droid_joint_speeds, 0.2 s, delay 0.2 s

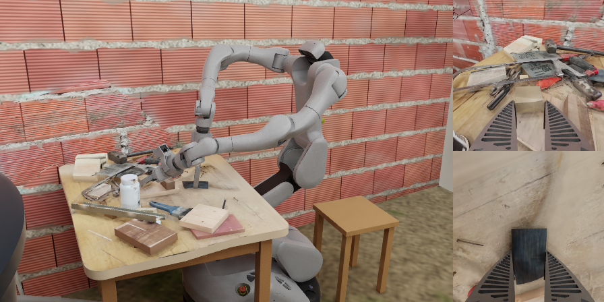R joints 18 -15 -128 -89 5 2 56, 519 -28 20, 14 -4 -99, 30 95 0, 60. L joints 33 18 45 -48 -20 20 -47, 732 -24 60, 40 -72 -56, -87 -50 1, 56. Camera 985 1693 816, -31 -89 -34, -94 33 0

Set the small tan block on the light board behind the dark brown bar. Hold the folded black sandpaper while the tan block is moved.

[0.00, 0.00, 0.00, 0.00, 0.00, 0.00, 0.00, 0.55, -0.01, -0.03, 0.01, 0.08, 0.01, -0.06, -0.01, 0.63]
